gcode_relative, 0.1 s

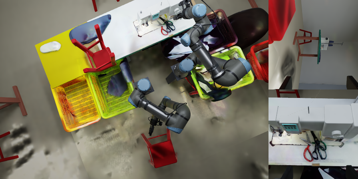R 368 -262 1147, 47 0 -88, 2 -100 1, 87. L -486 353 574, -76 65 -1, -4 -3 100, 88. Camera -145 281 2401, 10 1 -100, -40 -91 -5

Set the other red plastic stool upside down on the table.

T2 G91 G1 X-12.1 Y-8.2 Z-17.5 A-0.5 B-0.4 C5.1 S87.3
